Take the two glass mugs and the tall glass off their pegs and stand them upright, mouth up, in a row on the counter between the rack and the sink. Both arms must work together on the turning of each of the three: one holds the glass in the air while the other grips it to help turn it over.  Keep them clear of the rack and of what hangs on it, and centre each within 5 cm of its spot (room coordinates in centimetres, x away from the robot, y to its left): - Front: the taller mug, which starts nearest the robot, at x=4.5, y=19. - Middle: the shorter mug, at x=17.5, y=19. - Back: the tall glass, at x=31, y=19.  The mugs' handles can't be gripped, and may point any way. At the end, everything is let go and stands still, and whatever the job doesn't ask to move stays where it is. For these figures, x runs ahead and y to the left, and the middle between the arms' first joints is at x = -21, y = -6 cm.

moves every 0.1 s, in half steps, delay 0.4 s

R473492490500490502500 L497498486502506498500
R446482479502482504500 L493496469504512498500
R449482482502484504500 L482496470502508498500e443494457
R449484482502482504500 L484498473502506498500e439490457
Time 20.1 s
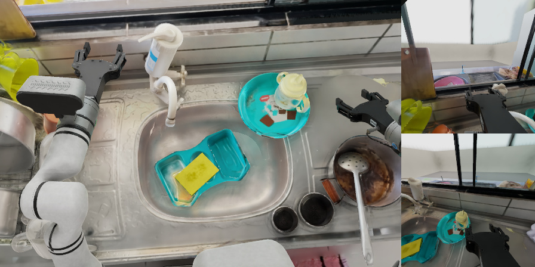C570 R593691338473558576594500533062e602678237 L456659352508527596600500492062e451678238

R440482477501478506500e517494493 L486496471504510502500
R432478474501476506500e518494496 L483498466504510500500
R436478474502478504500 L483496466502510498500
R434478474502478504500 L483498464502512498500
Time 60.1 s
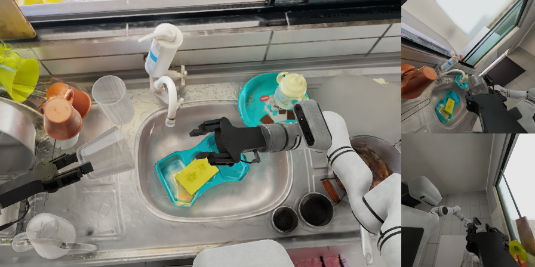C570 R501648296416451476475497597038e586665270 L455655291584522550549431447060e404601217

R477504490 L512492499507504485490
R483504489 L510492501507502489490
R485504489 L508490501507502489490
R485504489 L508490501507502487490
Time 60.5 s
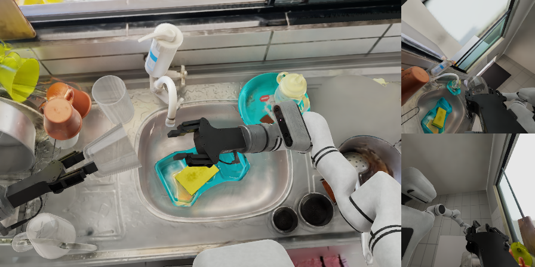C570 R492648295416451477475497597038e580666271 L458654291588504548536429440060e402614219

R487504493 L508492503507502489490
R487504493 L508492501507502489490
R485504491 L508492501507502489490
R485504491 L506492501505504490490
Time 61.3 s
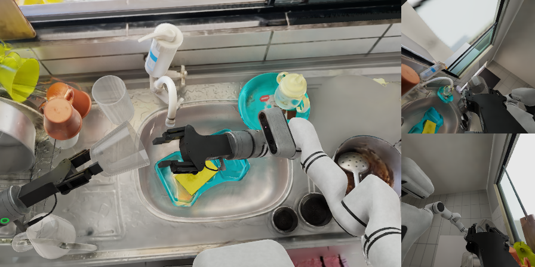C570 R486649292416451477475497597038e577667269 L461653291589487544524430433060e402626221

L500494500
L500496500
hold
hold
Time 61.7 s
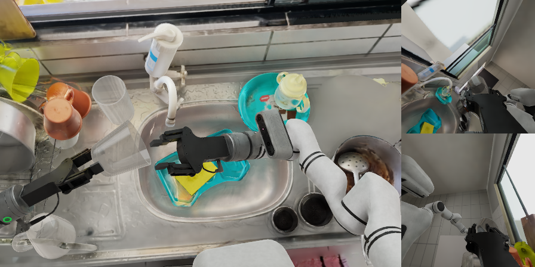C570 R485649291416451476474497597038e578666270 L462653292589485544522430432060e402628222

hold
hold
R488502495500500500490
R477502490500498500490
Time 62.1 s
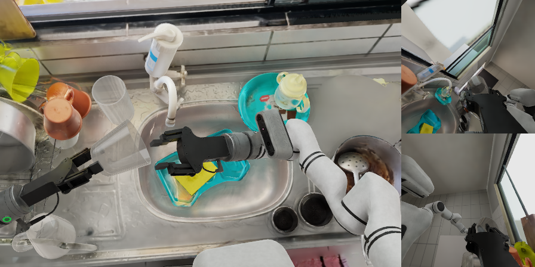C570 R485649291416451476474497597038e578666270 L462652292589485544521430432060e402628222

R473502488500498498493
R485500491
R489500493
R486502495500498500500
R485502491e489492507
R485498493
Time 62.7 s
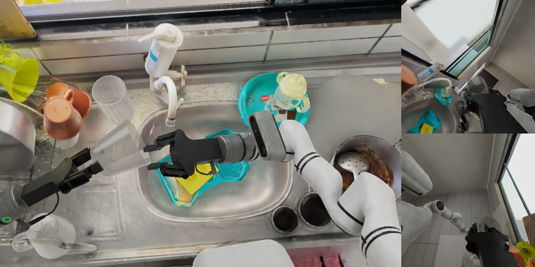C570 R482650290416452476474497596028e576666270 L461652292589485544521430432060e402628222

R486498497500498498500
R486498495
R492500495500500500472
R496500496500500500472
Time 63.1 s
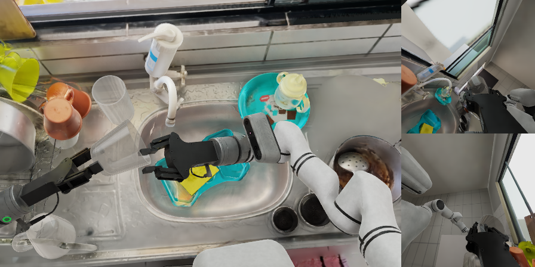C570 R479650288416452475473497596028e574666270 L461652292589485544521430432060e402628222

R498502498500500500483
R498502502500500500494
R498502502500500500494
R498502502500500498494
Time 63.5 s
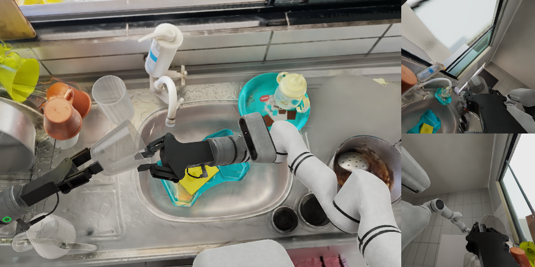C570 R478650288416452474472497596012e574665271 L461652292588485544521430432060e402628222

hold
hold
hold
hold
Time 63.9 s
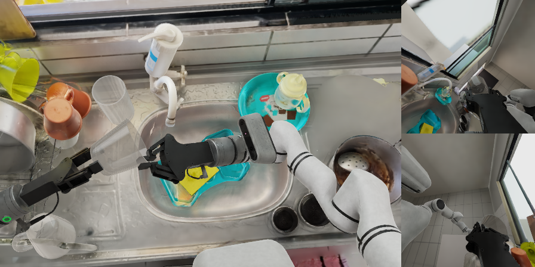C570 R478650287416452473471497596007e573665271 L461652292588485544521430432060e402628222

hold
hold
L500500498502500502514
hold
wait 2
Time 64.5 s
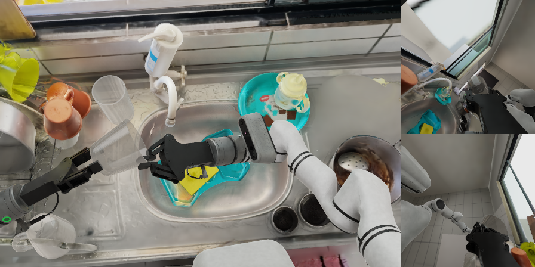C570 R478650287416452473471497596007e574665271 L461652292588484544522430432060e402628222

hold
hold
L479502490498500500500
L456506478
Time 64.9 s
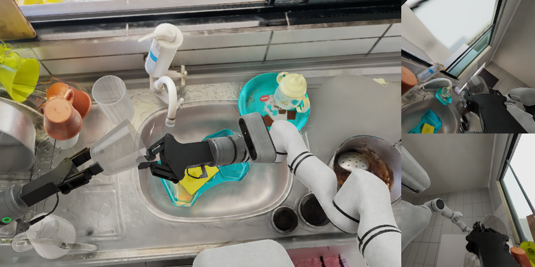C570 R478650288416453474471497596006e574665271 L461652292589485544522431432062e402628222

R502508504503504490494 L444510473491498515500
R501514506506506480494 L446514473482496527500
R508518505510508473494 L446514477477494534500
R508522505513508469494 L452514478475494536500
R508526505513508467494 L454512480477494538500
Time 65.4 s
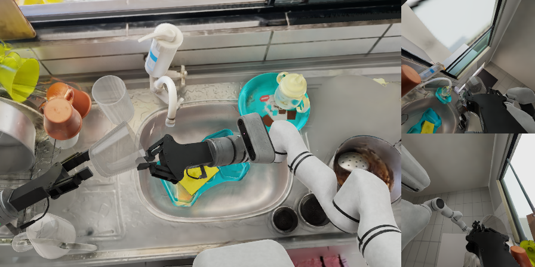C570 R477651288415455474472498596006e575665271 L457652288589486543522430432062e402627221

R506526504511508465494 L455512482477494538500
R506524504511508465494 L455512482475494538500
R506524504513508467494 L456510480477494536500
R504526502515506465494 L454510480477494536500
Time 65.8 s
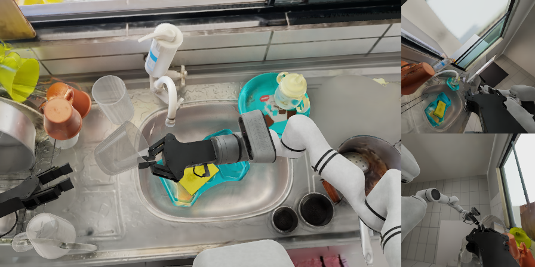C570 R476656289407473477476498597006e588664271 L449653284589507545535426442062e402614217

R502524500513506465494 L454510480477494536500
R502524502513506465494 L455508482479494538500
R500526504513506465494 L455508482477494538500
R497528506515506465494 L455508482477496536500
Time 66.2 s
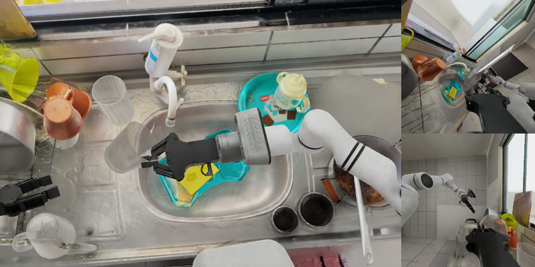C570 R476664291401503483483496599006e601654275 L441654279582538543556429457062e406595215

R496530506515504465494 L457508484479496536500
R492532505515504465494 L461508485481496537500
R487534507515506465494 L461508483481496537500
R479540506515504465494 L463508483479496536500
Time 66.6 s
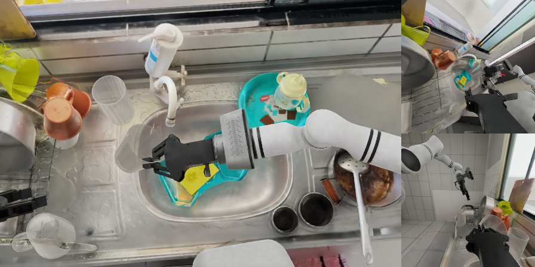C570 R477671293405529490488494599006e604637282 L434656274569562537572438470062e413582214

R473544508515504465494 L465510485479496536500
R465548511513502471494 L471510489483498533500
R457550506510500477494 L475510490486498527500
R459556505508502481494 L479508492488498525500
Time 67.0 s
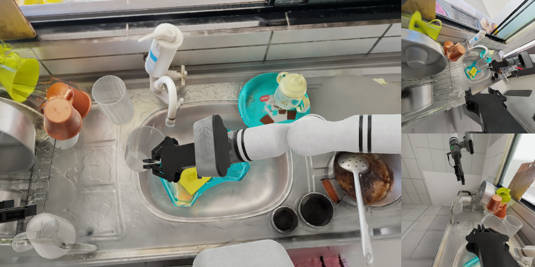C570 R476681295415553499492490599006e594614288 L428658270552581526586452481062e420573214

R458558500508498483494 L483510492488498525500
R459562505511496485494 L487512493488498523500
R459566505507498487494 L487514493488498523500
R458564502505498488494 L491522493486498527500
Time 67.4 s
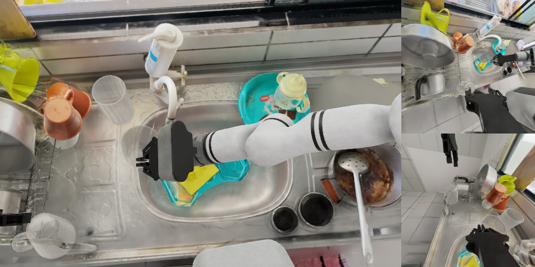C570 R471690299426568506494485599006e574601288 L424660267536592516593466488062e425569213

R458558502501500490494 L497528492484498529500
R468538497501500494494e476556498 L500522496488500519500
R474530496e488558499 L502520496491502515500
R474530500 L502522496491500517500e440560519
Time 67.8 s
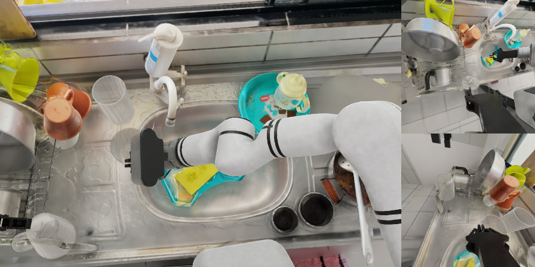C570 R462703302434575510493481598006e559608287 L422663264518598505598482493062e426568212

R474528498 L508522497491502515500
R480522494 L505524492491500507500
R484518495 L512516503493502507500
R488516497e493536493 L508514505493500509500
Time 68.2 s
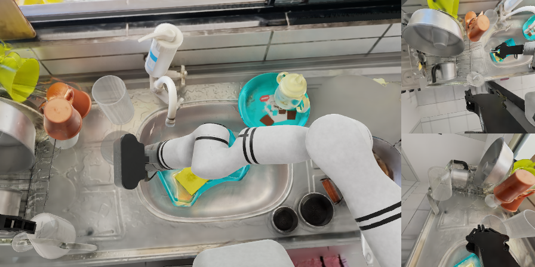C570 R454710303436576511493480598006e553618286 L422667262502600496600498496062e421573214

R490516495e495534494 L511512507495504508500
R496516498 L509510507497502506500
R498516496 L505506506
R498514496 L503504508
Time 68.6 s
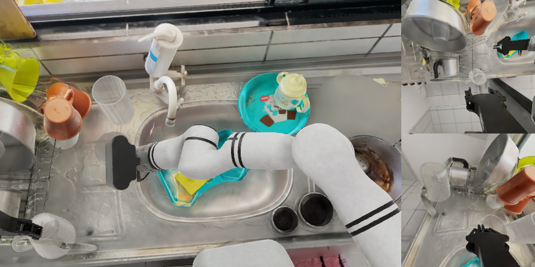C570 R450713303436576511493480598006e550625284 L423670260493599488600507498062e412584220

R501516494 L501502506
R500510496 L499502506
R500506496 L499500506
R500502496 L499500506
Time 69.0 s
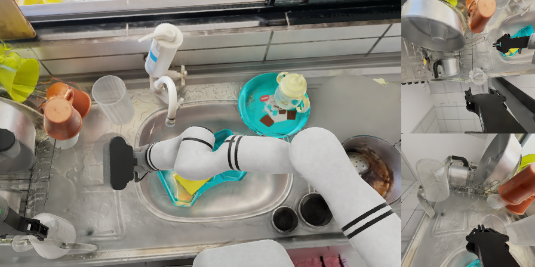C570 R449716303437577511493480598006e549629283 L424672260489598485599511496062e410587225

R500500496 L502502504
hold
hold
hold
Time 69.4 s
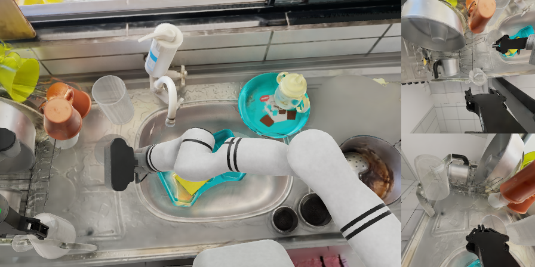C570 R449717303437577511493480598006e549630283 L424672260489598486599510496062e410588225

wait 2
R500504500
R500508500
R500508500500500498518 L504522496
R502506498498500498518 L509542491
R508480495498500498515 L509548487
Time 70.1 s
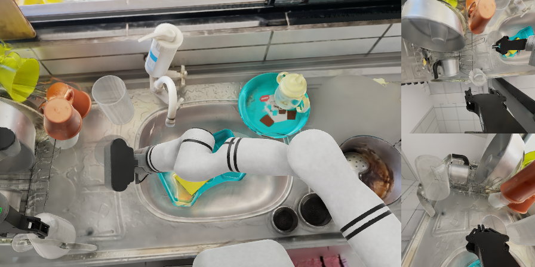C570 R449717303437577511493481598006e549630283 L424672261489598486599510496062e410588225

R514454495 L507544491
R526438498 L503538492
R538438497e546448524 L501534494
R528462500e537478517 L498520496
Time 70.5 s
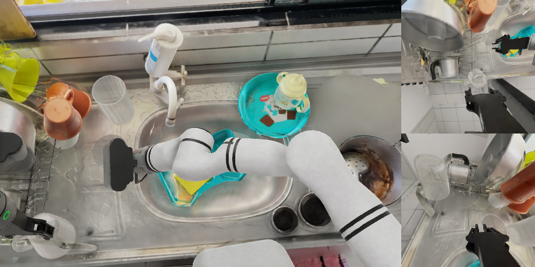C570 R449717303437577510493481598022e549630283 L425677260489598486599511497062e409589225

R536470499504498498514 L500512502
R553468488500500498514 L499510508
R549462492502500500510 L499508508
R551462494 L501504510
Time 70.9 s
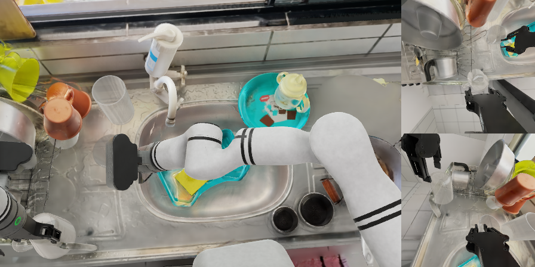C570 R453706301437577510493482598023e555620286 L425684259489598486599510496062e408592226

R555462489e559480509 L501502512
R553462490e562488507 L501502514
R538482497 L499502508
R532486497 L499500506
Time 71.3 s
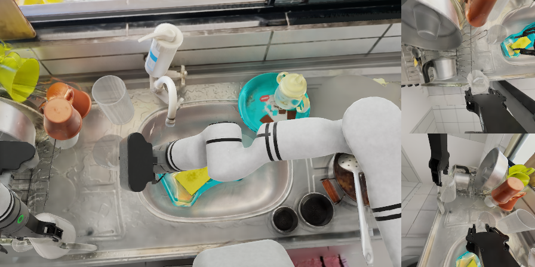C570 R462699298437577510493482598037e563613289 L425686260489598486599510496062e407594227

R529484494 L499500506
R528484496 L499500508e499512512
R524488496 L499500508
R520490498 L499502508
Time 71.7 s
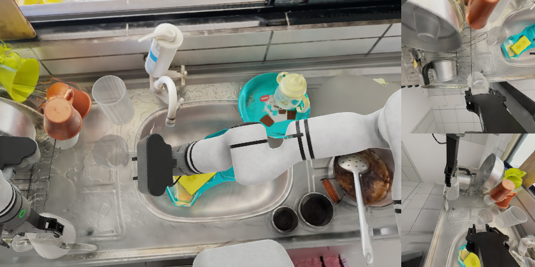C570 R470693296437577510493481598037e573609290 L425686262489598486599510496062e407596229

R516492499 L499500506
R514494499 L499500506
R514496497
R516496497 L498500502
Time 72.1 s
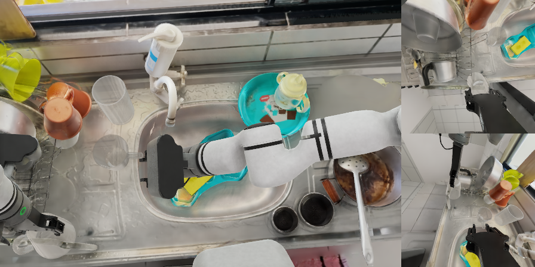C570 R474689295437577510493481598037e577606289 L425687263489598486599510496062e406597230

R514496497 L498500502
R510498499e510506501 L498500502498500502482
R506502501e506510503 L498500500498500502482
R504506500 L496500500500500502486
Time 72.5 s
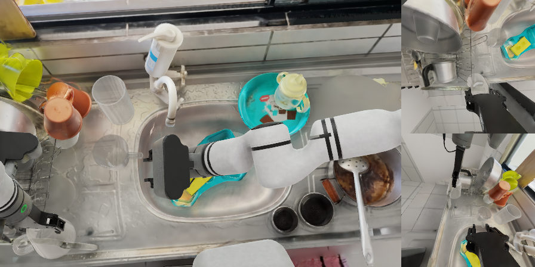C570 R477688294437577511493481598037e579604289 L425687264489598486599510496062e406598231

R502504498 L496500500500500500486
L496500500500500500486
R502504500
hold
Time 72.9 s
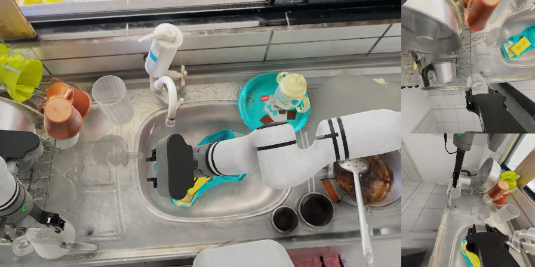C570 R478687294437577511493481598037e581605289 L426687264489598485599510496059e406598232

hold
hold
hold
hold
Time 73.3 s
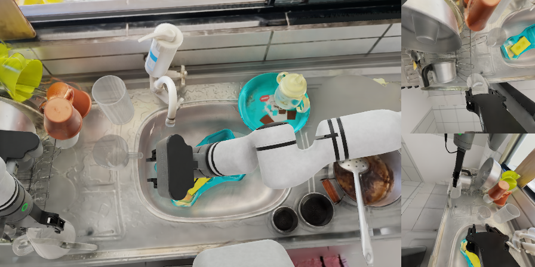C570 R478687294437577511493481598037e581605289 L426687264490598485599510496059e406598232

hold
hold
L496496500
L496494500
L496488500
L498486502
L498490502
L500496502
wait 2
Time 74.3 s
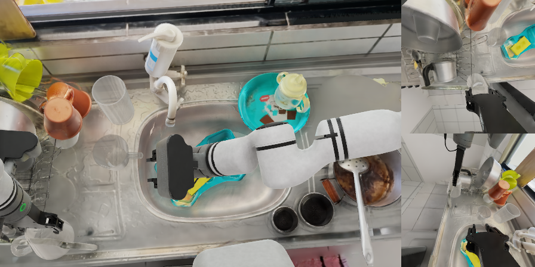C570 R478687294437577511493481598037e581605289 L425686264489598485599510496059e406598232

L500478500
L498458498
L498450500
L496450498
L494438497
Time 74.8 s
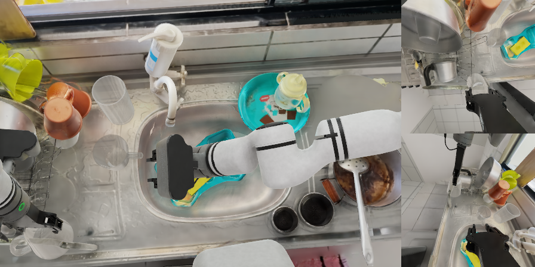C570 R478687294437577511493481598037e581605289 L425685264489598485599510496059e407597232

L494426497
L496452500
L500452500
L500438496
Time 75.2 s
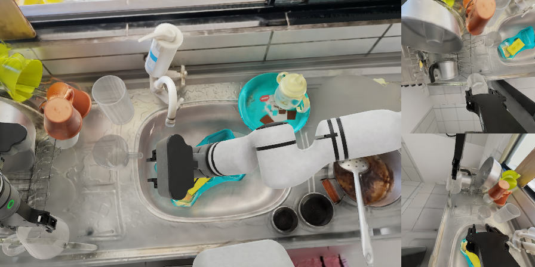C570 R478687294437577511493481598037e581605289 L426677264490598485599509496059e408593230

L500434500
L514444505503498486490
L527448510504496472490
R508488501497496512500 L531464511505492464490e506482472
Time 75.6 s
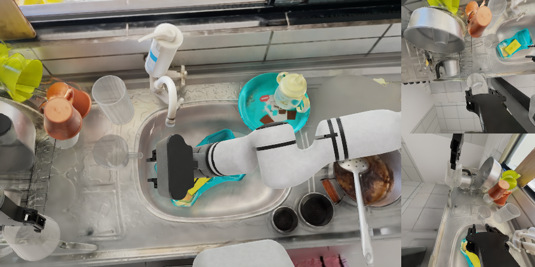C570 R478687294437577511493481598037e581605289 L425664263489598485599510496059e410588229

R516474501492494521500 L533480511505492462490e505484470
R526464506487496531500 L533486513507490462490
R528458506487496535500 L535492513505492460490
R533462509483498535500 L533496511503490460490
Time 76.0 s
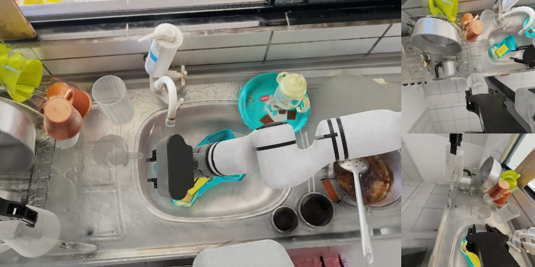C570 R478687294437577511493481598037e581605289 L427654264499599487600501497059e411586228

R534462507481498537500 L535498513503490460490
R534468505479498536500 L535500513505492460490
R532470501479496534500 L537502513506492458490
R530468501481496535500 L537502513504492458490
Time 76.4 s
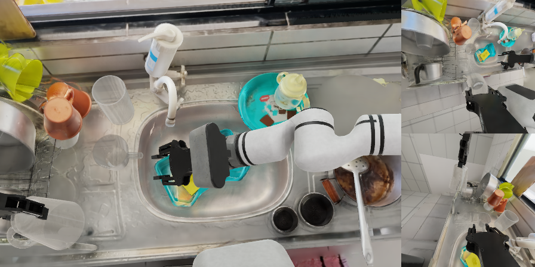C570 R482679294421561501488483598037e599616286 L436651267529595491596471500059e411585223

R528466500481494537500 L537502513504492458490
R528464500483494537500 L537502513506494458490
R528460502483494537500 L537502513506494458490
R526460502485492535500 L539502513506494458490
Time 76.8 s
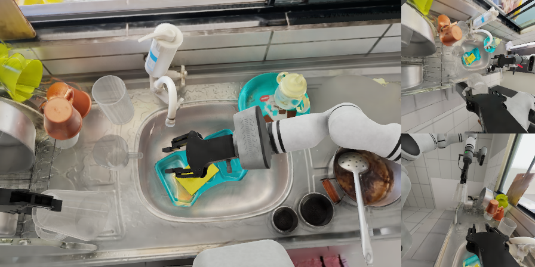C570 R489671295408539492487490599037e612638277 L443650269555584497584445503059e408590222

R526460502485492535500 L539500513506494458490
R524460500485492537500 L537500513504492456490
R524460502485492537500 L537500515506492456490
R522460502485490537500 L537500515506494458490
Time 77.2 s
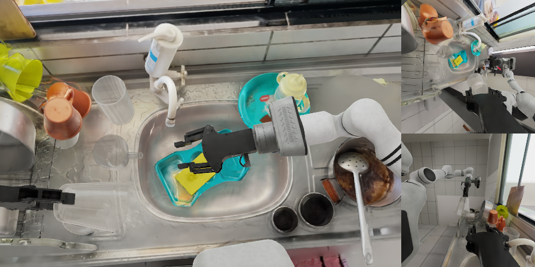C570 R495663295402514484483495598037e612653269 L450651272576565502565424504059e405599221

R520458502487490537500 L539498513506494458490
R516460499487492537500 L539498513506494456490
R514460499487492535500 L537500513504494456490
R496470498489492529500 L537498515506494456490
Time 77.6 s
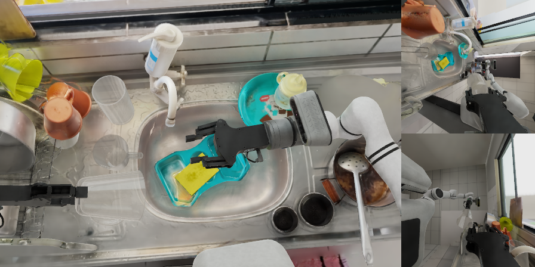C570 R500656296403487478478500598037e605661267 L457652274590542508542409503059e402612220

R480480496492494521500 L533496515506494458490
R480490494495494514500 L521496508502496472490
R484496495499498506500 L516494505502498480490
R482498496 L512492505503498484490
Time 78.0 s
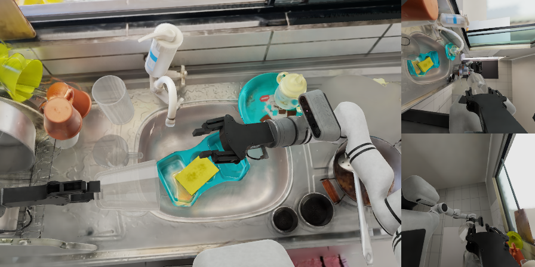C570 R504648296411462475473502596037e594664269 L464652277598515513515401501059e402627220

R482502496 L512494505503498484490
R484504497 L510494503503498486490
R484504499 L510496503503498486490
R484504499 L510494503503498488490
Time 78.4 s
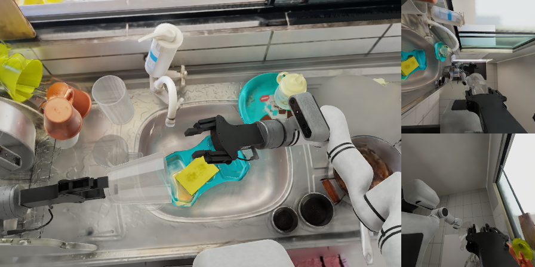C570 R500647295415454474470502595037e586665271 L468653279599498515498400500059e404637220

R484504497 L510494503501498488490
R490502497 L506494503501500492490
R496500500 L502494502
L500494502
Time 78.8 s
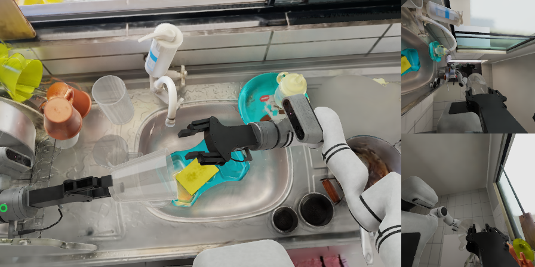C570 R498647295415454474470502595037e585665271 L470653279598490517490401498059e406642221

L500494500
L500494498
L500494498
L500494500
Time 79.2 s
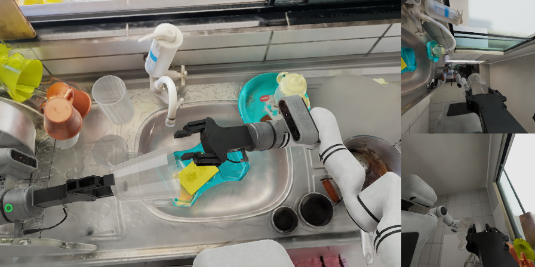C570 R496647295415454474470502595037e584665271 L471653280598486517487401498059e407644221

hold
hold
hold
hold
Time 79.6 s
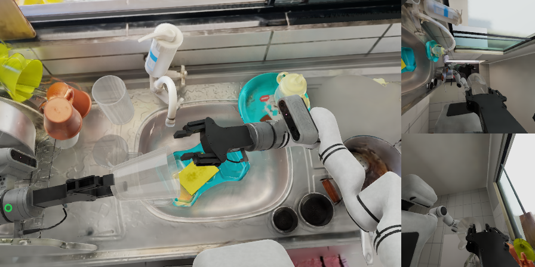C570 R496647295415454474470502595037e584665271 L471652280598486517486401498059e407644221

R486500497498500500490
R476500494498498500490
R475500490500498502493
R485500493
R486500495
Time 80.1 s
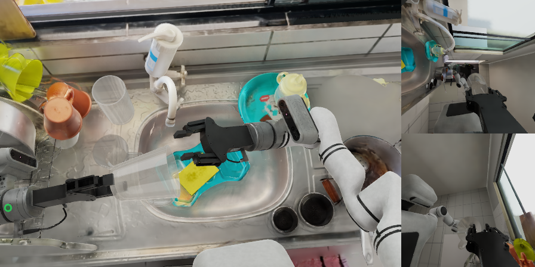C570 R496647295415454474470502595037e584665271 L471652280598486517486401498059e407644221

R486500497
R484500495
R484500495
R484500495
